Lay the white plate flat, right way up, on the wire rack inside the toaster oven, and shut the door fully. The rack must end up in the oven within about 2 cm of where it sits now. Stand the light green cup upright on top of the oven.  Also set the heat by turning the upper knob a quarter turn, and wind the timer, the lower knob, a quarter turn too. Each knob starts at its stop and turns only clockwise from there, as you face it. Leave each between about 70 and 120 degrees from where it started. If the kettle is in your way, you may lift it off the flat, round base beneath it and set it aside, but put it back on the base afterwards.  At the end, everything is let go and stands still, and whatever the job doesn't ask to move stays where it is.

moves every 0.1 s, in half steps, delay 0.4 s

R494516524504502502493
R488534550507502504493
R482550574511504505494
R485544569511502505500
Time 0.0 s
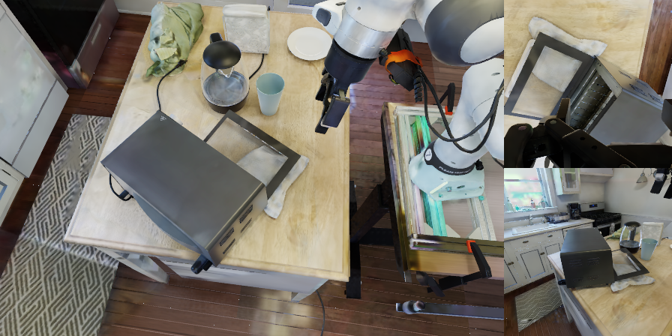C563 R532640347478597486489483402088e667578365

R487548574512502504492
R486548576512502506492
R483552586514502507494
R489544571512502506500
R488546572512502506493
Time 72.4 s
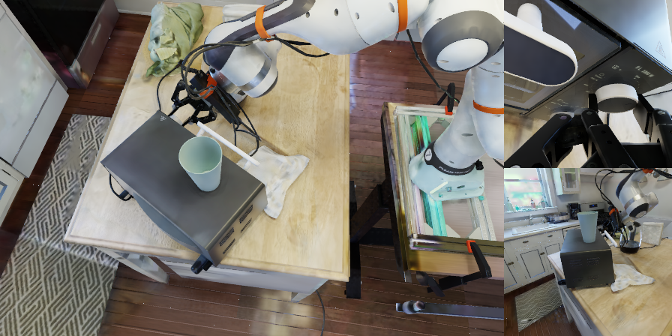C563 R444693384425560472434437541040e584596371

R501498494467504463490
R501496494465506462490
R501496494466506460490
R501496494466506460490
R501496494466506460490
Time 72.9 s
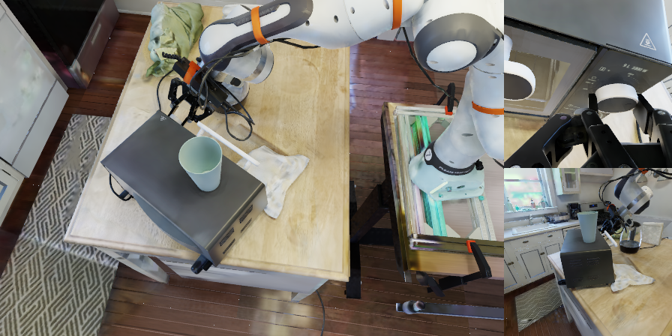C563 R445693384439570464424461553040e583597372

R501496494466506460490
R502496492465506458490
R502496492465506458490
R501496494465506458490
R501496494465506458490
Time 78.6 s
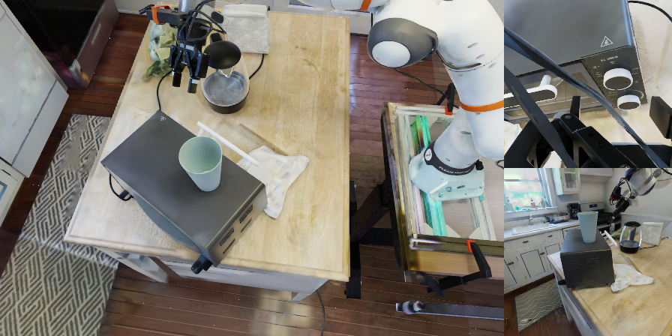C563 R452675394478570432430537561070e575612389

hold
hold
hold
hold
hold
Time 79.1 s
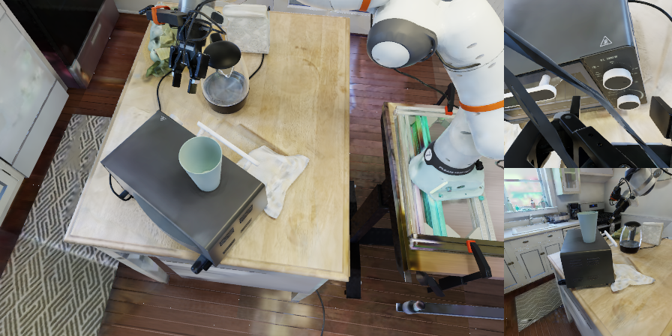C563 R452675394478570432430537561070e575612389

done
